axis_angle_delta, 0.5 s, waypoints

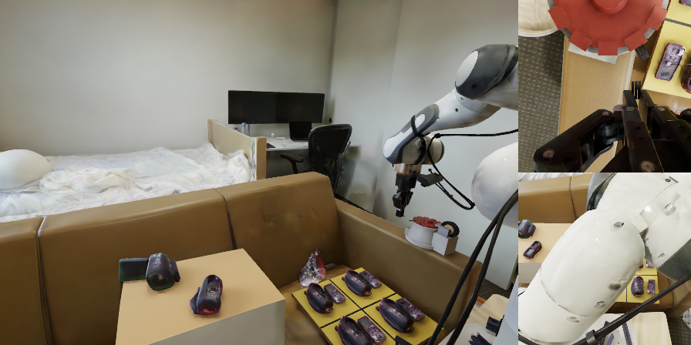R 478 -512 338, -1 5 -100, -10 99 5, 7. Camera 1 467 776, 81 -52 -28, -54 -84 0

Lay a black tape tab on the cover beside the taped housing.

position: 4.0 19.7 -7.6; rotation: -0.92 -0.39 -0.06 1.6; gripper: 0.0
